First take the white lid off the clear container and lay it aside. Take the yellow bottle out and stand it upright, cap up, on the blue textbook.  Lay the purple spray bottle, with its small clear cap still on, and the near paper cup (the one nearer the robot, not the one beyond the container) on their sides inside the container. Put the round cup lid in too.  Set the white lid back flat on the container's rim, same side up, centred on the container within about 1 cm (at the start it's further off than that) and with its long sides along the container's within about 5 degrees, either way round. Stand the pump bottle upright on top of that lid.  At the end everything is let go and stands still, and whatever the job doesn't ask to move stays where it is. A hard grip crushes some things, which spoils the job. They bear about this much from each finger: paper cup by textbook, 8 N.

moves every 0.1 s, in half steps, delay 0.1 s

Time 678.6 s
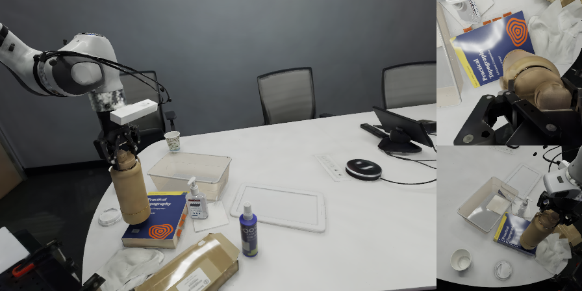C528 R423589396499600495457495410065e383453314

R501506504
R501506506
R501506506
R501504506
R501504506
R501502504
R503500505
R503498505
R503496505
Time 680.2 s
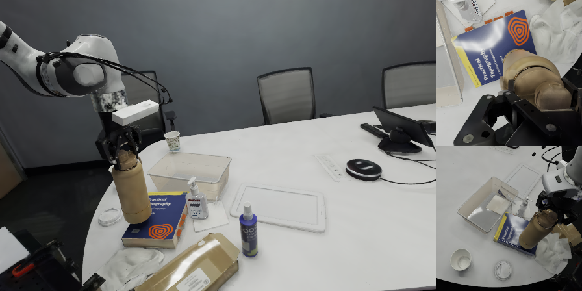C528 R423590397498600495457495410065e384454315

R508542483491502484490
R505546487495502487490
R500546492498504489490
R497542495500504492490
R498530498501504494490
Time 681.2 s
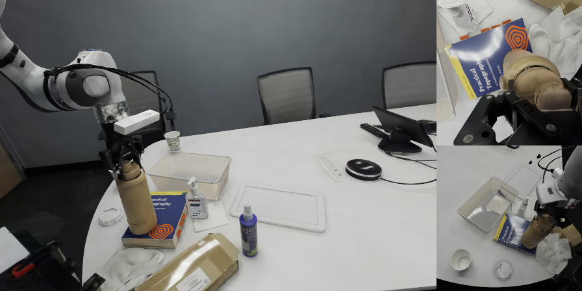C528 R424598395504599490457493410065e389455319

R499510496503502497522
R495508493500502498516
R495506493498502500507
R495502495
R497500497
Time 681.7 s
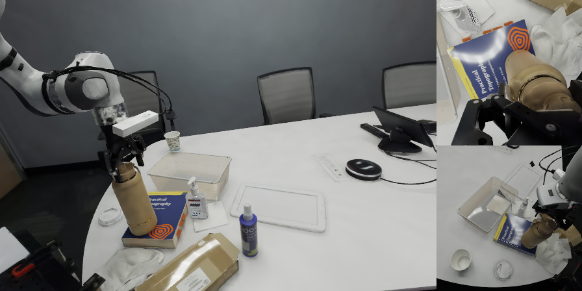C528 R425599395506599492456495410087e388455319

hold
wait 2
R498470500
R495440503
R501406506
R504380509498502500500
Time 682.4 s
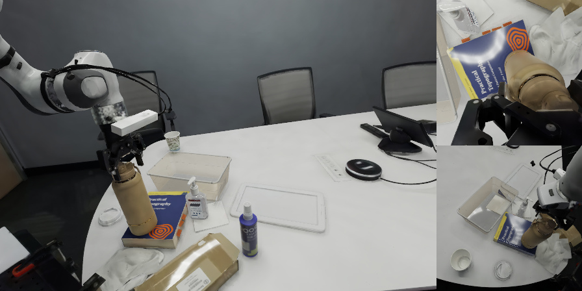C528 R425597395507599491455495411087e387455318

R539396507497508495500
R571426502494516492500
R618466494490526488500
R658496488487536485500
R687514490484542482500
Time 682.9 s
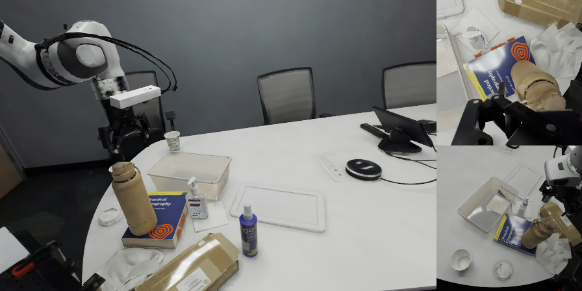C528 R435581395513598488447497415087e384453313

R695524497484544482500
R698532503482546482500
R695536507482546480500
R686560503475542476500
R679582497469540475500
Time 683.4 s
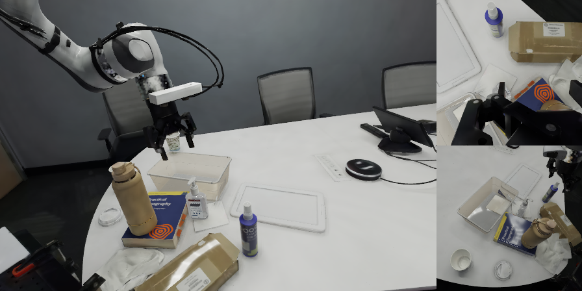C528 R470584391523594474426500433087e399460323

R656618490459534472500
R638644486451530471500
R618658485449524470500
R608660485449522470500
R592642484462516477500
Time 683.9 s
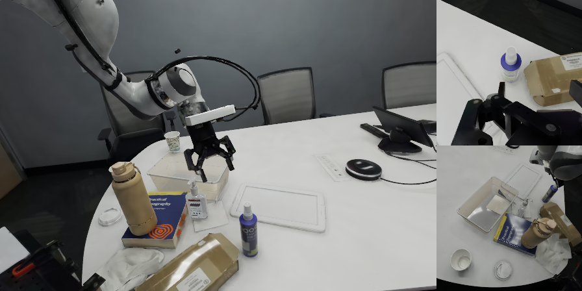C528 R495604384531579447414500448087e416480340

R579622479473512484500
R564604471484508490500
R556590461491506494500
R546580461495504497500
R539578464
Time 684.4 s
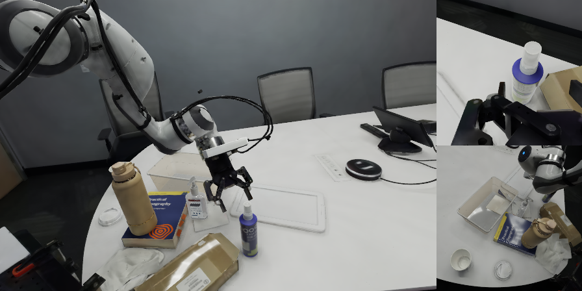C528 R506625377535566434412500453087e423502352

R528558477
R519540490
R512524501
R509514506
R508512508
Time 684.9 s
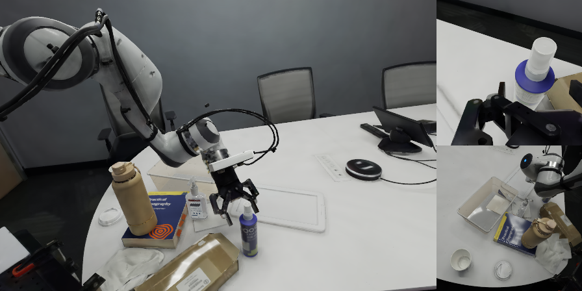C528 R509632373536565433412500453087e426507352

R505514505
R502514502
R500512500
R498506500
hold
